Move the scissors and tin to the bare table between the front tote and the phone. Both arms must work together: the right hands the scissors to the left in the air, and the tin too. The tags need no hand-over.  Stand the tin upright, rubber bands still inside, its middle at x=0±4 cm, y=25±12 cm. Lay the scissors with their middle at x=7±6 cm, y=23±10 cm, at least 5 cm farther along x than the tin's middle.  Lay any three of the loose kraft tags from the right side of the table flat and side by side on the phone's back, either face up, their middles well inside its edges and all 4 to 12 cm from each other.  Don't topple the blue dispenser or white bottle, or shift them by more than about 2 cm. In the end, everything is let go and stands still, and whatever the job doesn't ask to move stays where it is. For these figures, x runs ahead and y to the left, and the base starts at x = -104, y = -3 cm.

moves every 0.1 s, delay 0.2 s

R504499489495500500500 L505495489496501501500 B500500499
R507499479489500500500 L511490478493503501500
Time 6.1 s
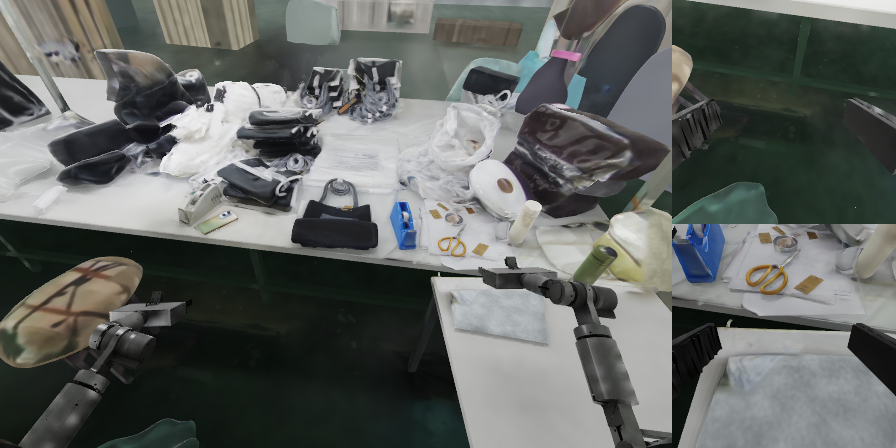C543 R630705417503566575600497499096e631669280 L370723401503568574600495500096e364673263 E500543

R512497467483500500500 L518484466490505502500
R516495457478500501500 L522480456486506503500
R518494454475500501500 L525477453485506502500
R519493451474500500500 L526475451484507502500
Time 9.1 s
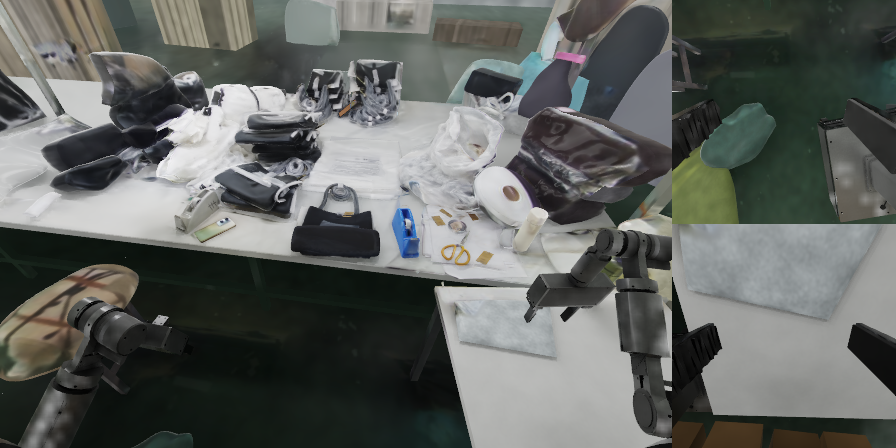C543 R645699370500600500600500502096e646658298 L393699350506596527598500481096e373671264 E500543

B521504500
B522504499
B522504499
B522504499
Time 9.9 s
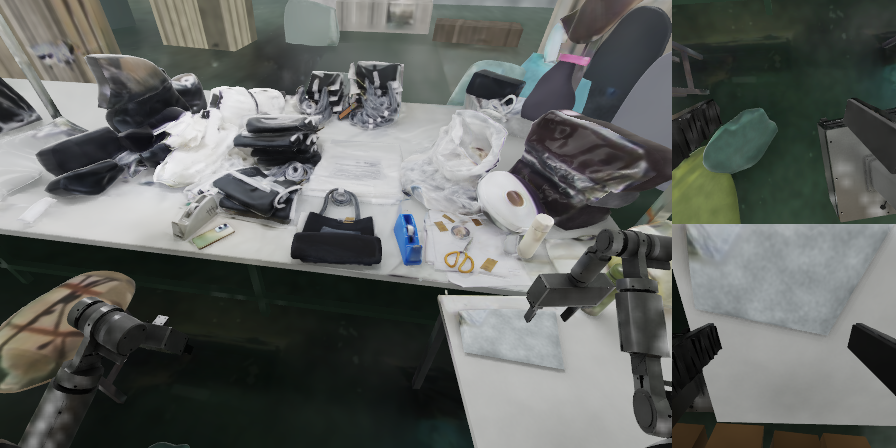C542 R646701372500600500600500504096e649660301 L395701348505596527598500483096e376672262 E500543

B521504499
B522504499
B522504500
B522504500
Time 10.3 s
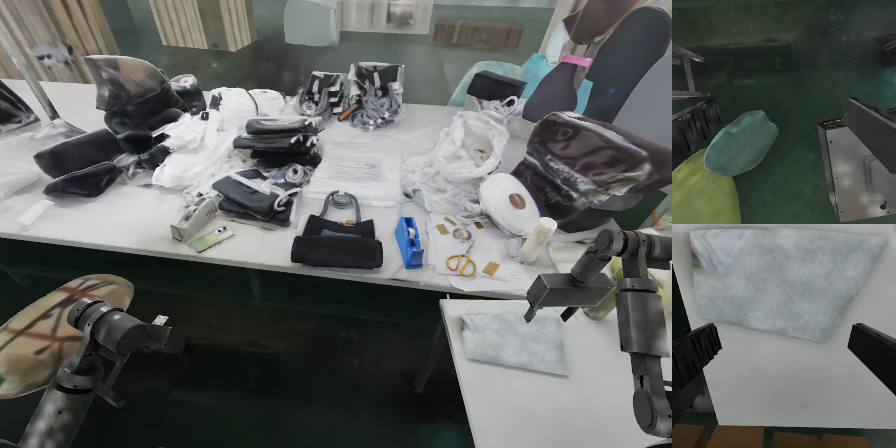C543 R646702370500600500600500502096e647661298 L394702350505596527598500481096e374673264 E500543

B522504499
B521504499
B521504499
B521504499
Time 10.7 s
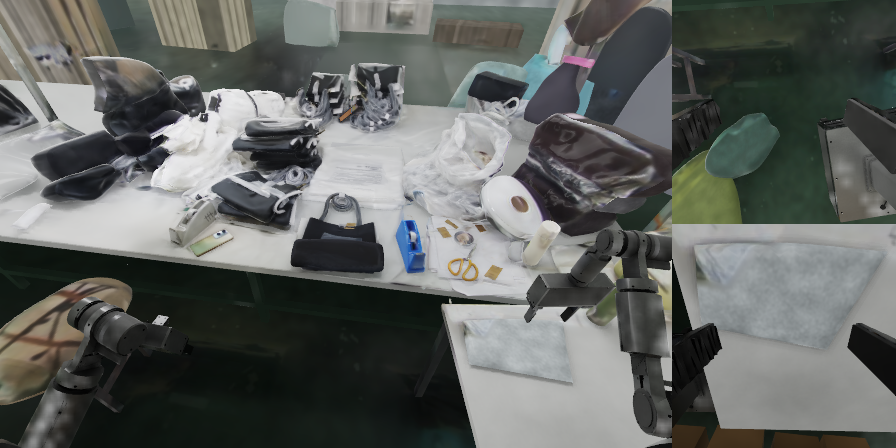C543 R648704368500600500600500502096e650663296 L396704347505596527598500481096e376675262 E500543

B521504500
B522504500
B522504500
B522504499
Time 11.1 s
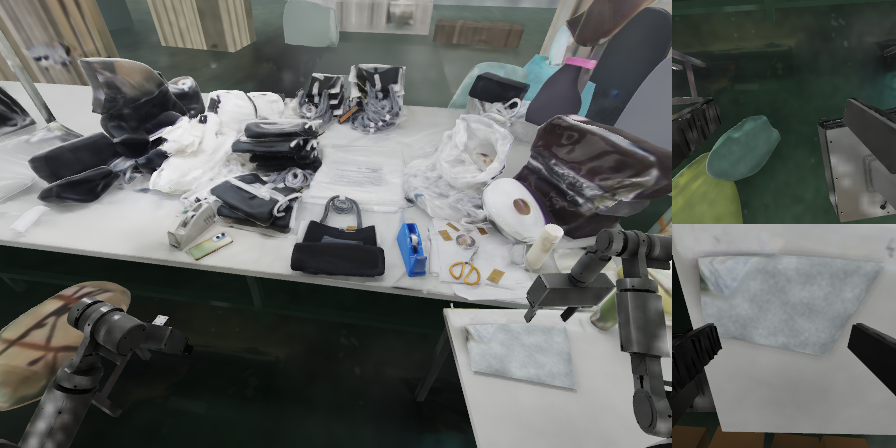C543 R646702366500600500600500501096e647662294 L394703348506596527598500480096e373674263 E500543

B522504499
B521504499
B521504499
B521504499
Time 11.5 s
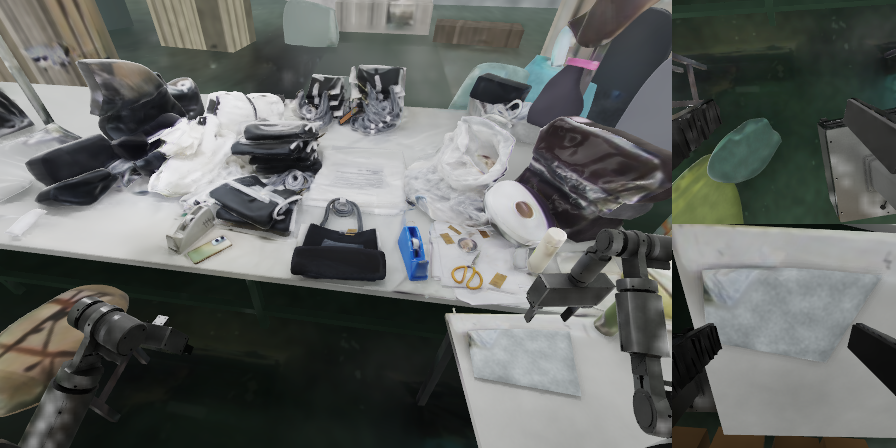C543 R646697371500600500600500504096e648656299 L394697347505596527598500482096e375668261 E500543

B521504500
B522504500
B522504499
B522504499
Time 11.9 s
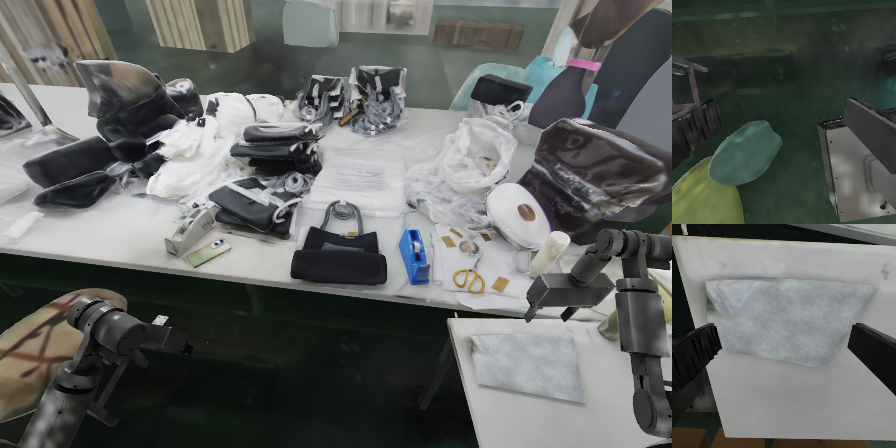C543 R647702370500600500600500503096e648661298 L395702348505596527598500482096e375673263 E500543

B522504499
B521504500
B521504500
B521504499
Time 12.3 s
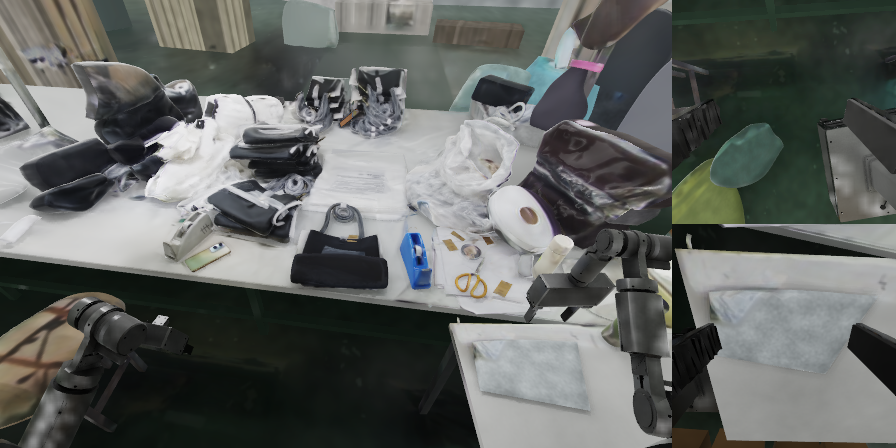C543 R647704369500600500600500502096e649663297 L395704348505596527598500481096e375675263 E500543

B521504499
B522504500
B522504500
B522504499
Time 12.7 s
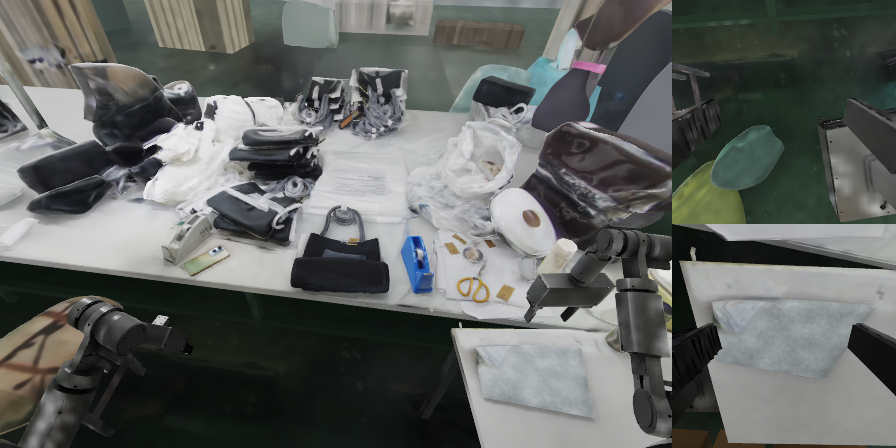C543 R644700371500600500600500503096e646659299 L392700348505596527598500482096e373671262 E500543

B522504499
B521504499
B521504499
B521504500
